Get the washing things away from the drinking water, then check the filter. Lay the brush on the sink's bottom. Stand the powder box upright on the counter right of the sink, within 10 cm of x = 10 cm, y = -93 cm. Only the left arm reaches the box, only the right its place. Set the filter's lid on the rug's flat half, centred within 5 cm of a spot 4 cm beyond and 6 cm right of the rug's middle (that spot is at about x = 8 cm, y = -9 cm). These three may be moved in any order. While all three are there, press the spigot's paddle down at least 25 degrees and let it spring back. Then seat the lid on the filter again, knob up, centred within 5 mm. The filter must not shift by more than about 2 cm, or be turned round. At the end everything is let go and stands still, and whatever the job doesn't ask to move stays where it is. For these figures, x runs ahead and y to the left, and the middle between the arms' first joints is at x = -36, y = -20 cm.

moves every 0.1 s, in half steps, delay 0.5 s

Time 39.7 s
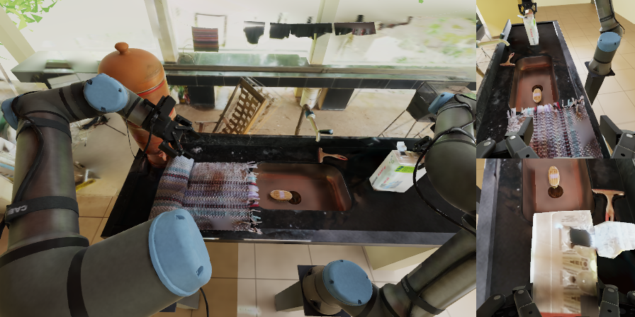C551 R694671384458591499508505600069 L470628363576564488484499401088

R500522500498500506490
R500530500499500508490
R500528500500500506490
R500524500
R498520499
R501516498
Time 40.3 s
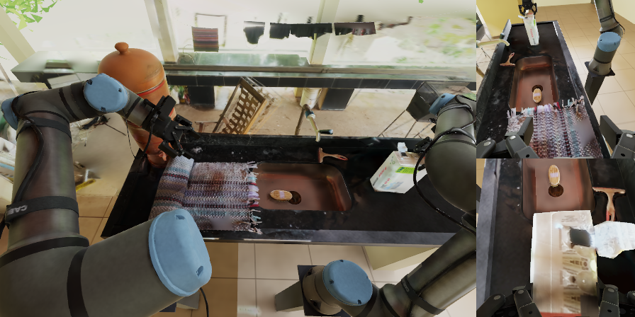C551 R694672384457590498508506600069 L470628363576564488484499401088

R499516497
R500510500
R498506499
R500502500500500500519
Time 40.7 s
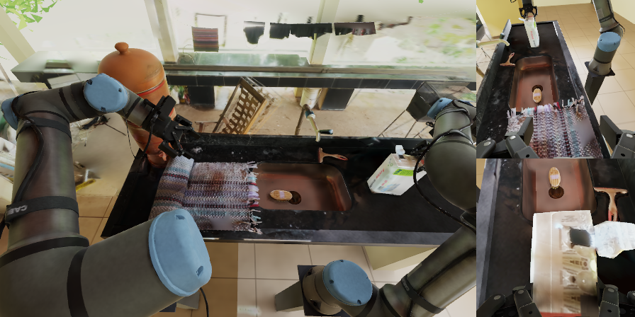C551 R694677384454589498508506600069 L470628363576564488484499401088

R500500500500500500519
R500500500500500500519
R500500500500500500512
R504492499
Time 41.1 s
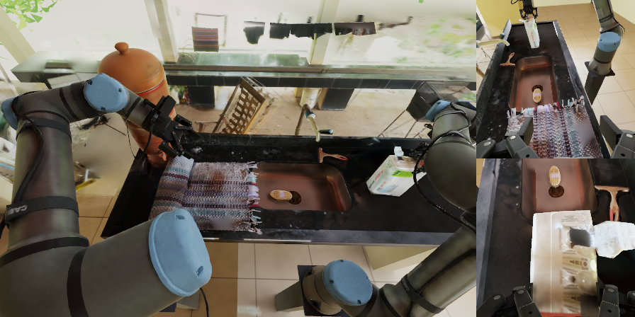C551 R694679384454589498508506600069 L470628363576564488484499401088

R508484501
R513476500
R515476499
R515476499
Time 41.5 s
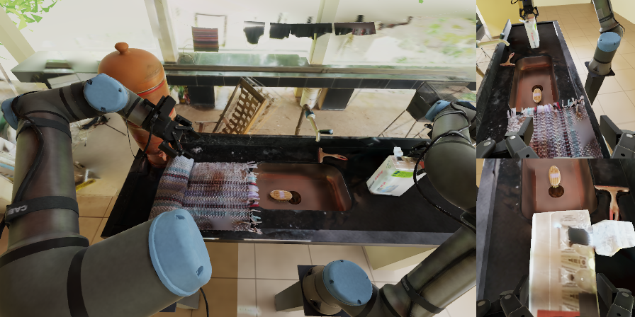C551 R694679384454589498508506600087 L470628363576564488484499401088

R515476499
R513476500
R511474500
R509474499
